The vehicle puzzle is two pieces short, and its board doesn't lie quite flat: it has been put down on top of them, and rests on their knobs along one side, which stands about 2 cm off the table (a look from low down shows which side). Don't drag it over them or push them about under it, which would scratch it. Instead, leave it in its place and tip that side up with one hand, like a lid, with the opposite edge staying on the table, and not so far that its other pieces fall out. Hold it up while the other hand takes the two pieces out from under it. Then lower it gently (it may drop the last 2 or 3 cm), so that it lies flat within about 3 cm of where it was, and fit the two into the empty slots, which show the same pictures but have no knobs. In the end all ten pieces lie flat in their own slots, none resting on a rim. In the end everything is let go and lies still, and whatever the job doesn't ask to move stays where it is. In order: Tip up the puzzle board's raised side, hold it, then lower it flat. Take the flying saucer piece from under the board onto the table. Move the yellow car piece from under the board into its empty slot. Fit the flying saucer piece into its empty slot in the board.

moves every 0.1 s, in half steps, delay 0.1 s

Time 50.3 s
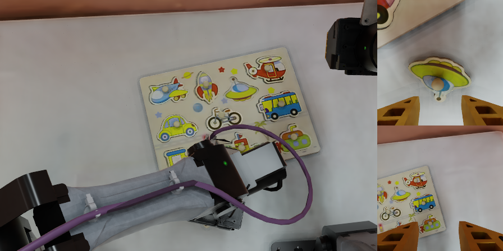C572 R559641323503586550600499496033 L509697273502600497597497477033

L501500510508500505500
L499496510508500505500
L499494510508500505500
L499494510508500505500
L499494510508500505500
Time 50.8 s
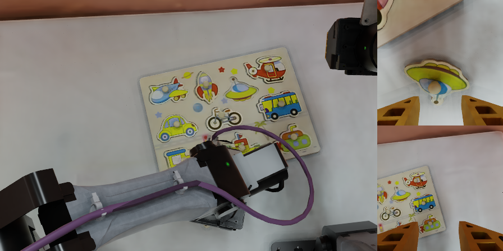C572 R559641323503586550600499496033 L510698273502600497597497477033

L495496510506500504500
L492500505503500506500
L490502503502500506500
L492500501
L492500497
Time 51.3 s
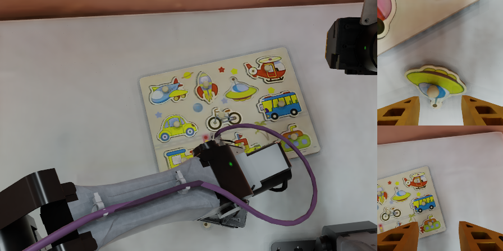C572 R559640323503586551600499496033 L511697274501600500597499476033

L494498498
L494500498
hold
hold
hold
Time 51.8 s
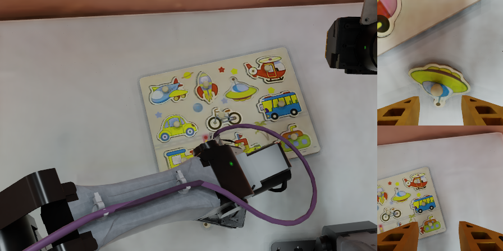C572 R558640324503586551600499496033 L510697274500600500597500476033

hold
L496508500
L494516502
L494524502
L494530500
L494532500500500500495
L498528500500500498495
L500520502500500498493
L500518502
L500516502500500498494
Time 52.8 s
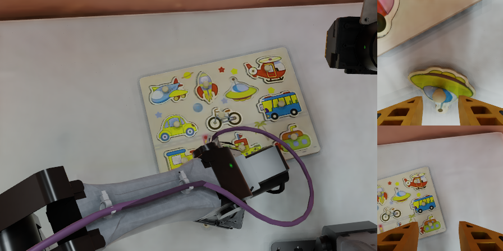C572 R558640324503586551600499496033 L509700274499600499597501476027

L500516502
L498514500
L498514500
L498512500
L500508502
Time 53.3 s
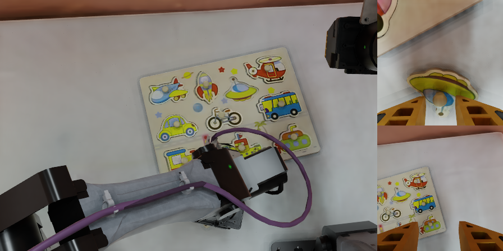C572 R558640324503586551600499496033 L509701273499600500597501476022

L502504502500500498495
L500502502500500500495
L500500500500500500492
L498500500500500500492
L498500500500500500493
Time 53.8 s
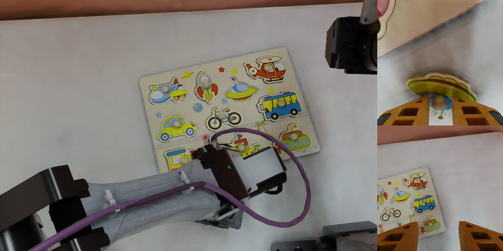C572 R558640324503586551600499496033 L509702274500600500597500477014

L498502500500500500495
L498500498500500500495
L500500498500500500495
L498500500500500500495
L498494498500500500506
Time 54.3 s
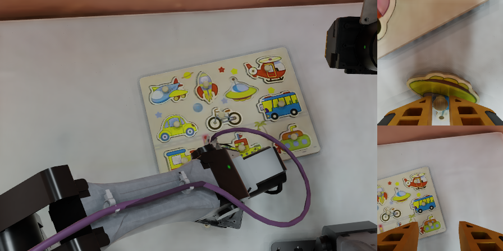C572 R558640324503586551600499496033 L509702274500600500597500477011

L500488498
L498476498
L498466498
L498456498
L498446498
L502442500
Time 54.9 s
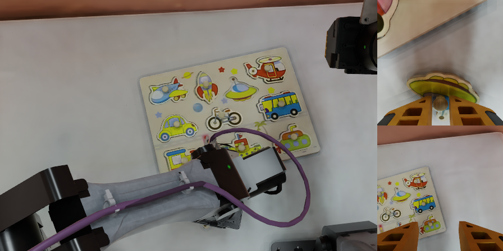C572 R558640324503586551600499496033 L508701273498600499597502477011

L508442503
L508452503
L506460502
L506464502
L508464503
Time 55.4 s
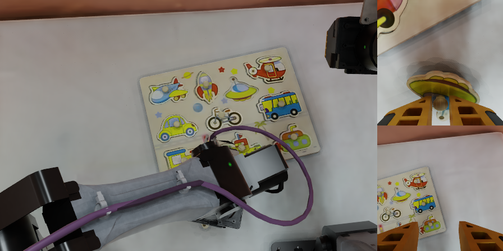C572 R558640324503586551600499496033 L508699273497600499597502477011

L508464503
L508468503
L504480500
L498494498
L498500498
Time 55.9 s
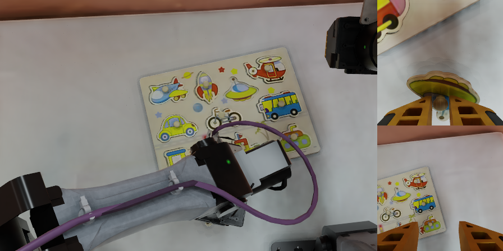C572 R558640324503586551600499496033 L509694274500600500597500477011

hold
hold
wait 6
L505500514500516500500
L510498529500532500500
L511496539500544500500
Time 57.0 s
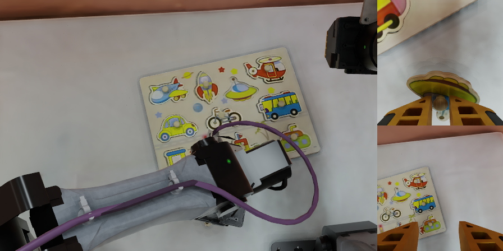C572 R558640324503586551600499496033 L510693274500600500596500474011

L507504543500552504500
L501510538497556508500
L499512536497560510500
L501512538497560508500
L501512538497562508500
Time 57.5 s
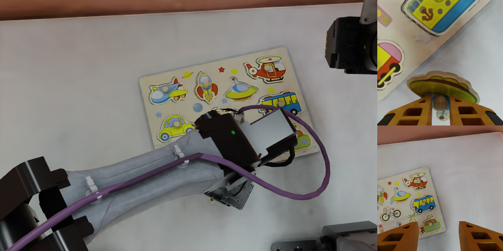C572 R558640324503586551600499496033 L513690284503600502585498448011

L501512538497562508500
L501514538497562508500
L501514536497562508500
L501516536497560508500
L501518536497560508500
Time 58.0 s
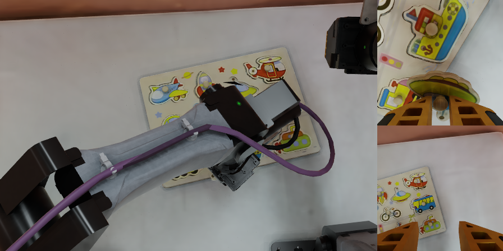C572 R558641324503586551600499496033 L516689292503600503563500422011

L501518538495560508500
L501520538495560508500
L501522538495560508500
L501522536495562508500
L501524536495562508500
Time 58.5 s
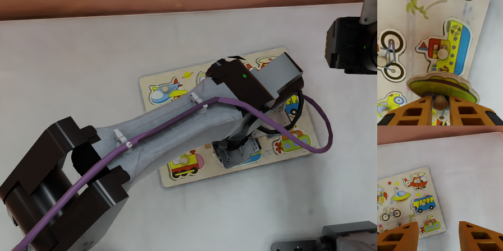C572 R558641324503586551600499496033 L518689300504600503536501407011

L501524536495562508500
L501524536495560508500
L501524534495560508500
L501526534495560508500
L501526534495560508500
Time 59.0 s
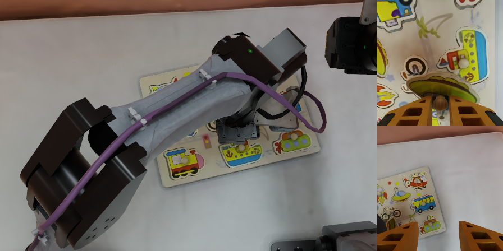C572 R558641324503586551600499496033 L520689309504600503503503400011

L501526534493560509500
L501526534493560509500
L499526534493560509500
L497528532493560509500
L497528532493560509500
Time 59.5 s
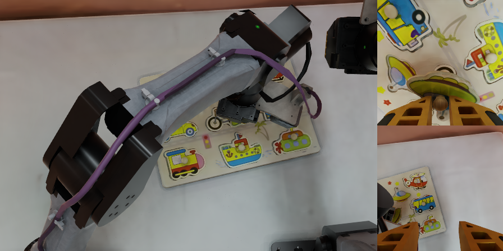C572 R558641324503586551600499496033 L524689318505600504466505406011

L497530532493560509500
L497530532493560509500
L498532530491560509500
L498534530491560511500
L493536515491544511500
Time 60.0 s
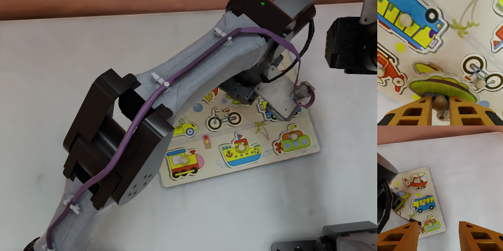C572 R558641324503586551600499496033 L527689327506600505436507424011

L489538511491540511500
L487540507489538511500
L493540513491536509500
L489540509489526509500
L486544501489520509500
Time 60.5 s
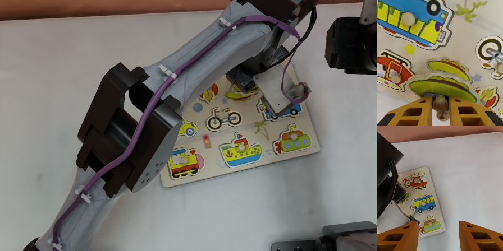C572 R558641324503586551600499496033 L529689331506600504421507439011

L486548495489514509500
L486552495489512509500
L486556495489510509500
L488558495489508509500
L488552495491506507500
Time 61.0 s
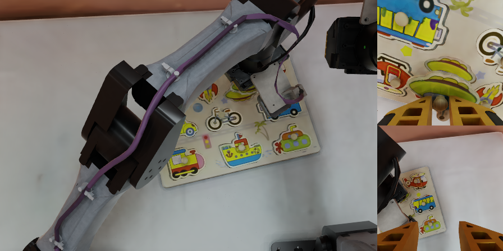C572 R558641324503586551600499496033 L529691332505600503416506447011

L488548497491504507500
L488546497492502505500
L488546497492502505500
L488546495492502505500
L488546497492502505500
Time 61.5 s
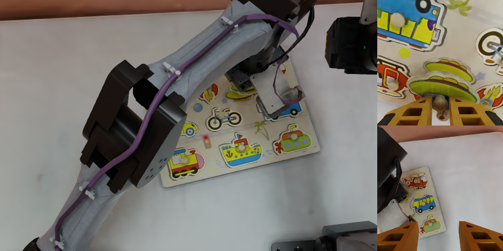C572 R558641324503586551600499496033 L528692332504600503415505448011

L490542495494500505500
L494530498496500504500
L498512498
hold
L502496500
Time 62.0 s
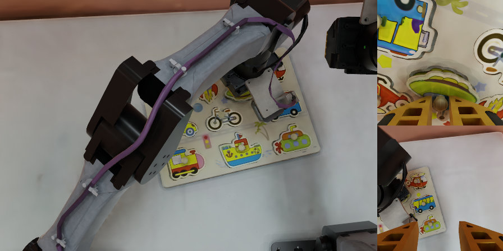C572 R558641324503586551600499496033 L527698332501600500414501448011

hold
L500496498
L500496498
L500496498
L500496498
L500496498
L500496498
L500496500
L502494500
L502494500
L502494500
L502498500
L500500502502502498500
L500502502
L502504502
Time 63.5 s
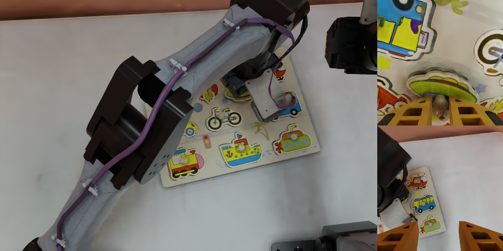C572 R558641324503586551600499496033 L527698331501600499414501448011

L504498504
L503498506
L504498504
L504496504
L502496504
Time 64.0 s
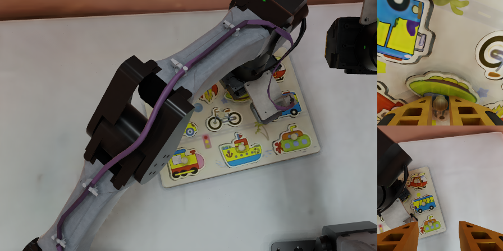C572 R558641324503586551600499496033 L526700331501600499414501448011

L502496504
L502496502
L502496502
L500498502
hold
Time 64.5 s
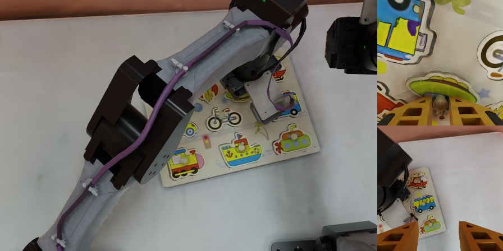C572 R558641324503586551600499496033 L527700331501600500414501449011

L502498502
L502498502
hold
L500500500
L500500500
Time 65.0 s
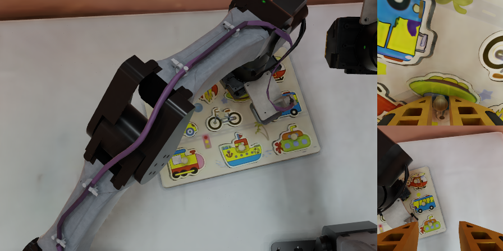C572 R558641324503586551600499496033 L527701332502600500414502449011

L500502500
hold
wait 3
L500500500500500500518
L500500500500500500518
L500494502500500500512
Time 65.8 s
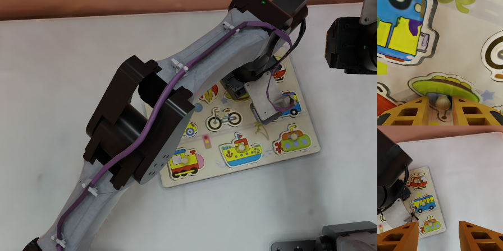C572 R558641324503586551600499496033 L527701332503600501414503449022

L500490502502500498500
L502472502
L500452502
L500420502
L500388502
L490382499502486494500
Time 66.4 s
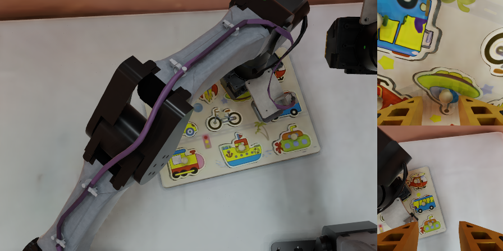C572 R558641324503586551600499496033 L528697333503600502414504449028

L475394488501472492500
L452420478497458492500
L440436479497448490500
L436456479495444488500
L445464487499444484500
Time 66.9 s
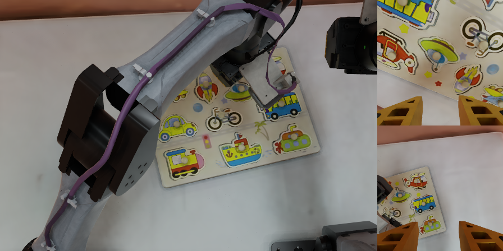C572 R558641324503586551600499496033 L522682332506600506422508438028

L452468492502444478500
L458468497506444476500
L460466499506444474505
L462464501508444475505
L462464503508444475500
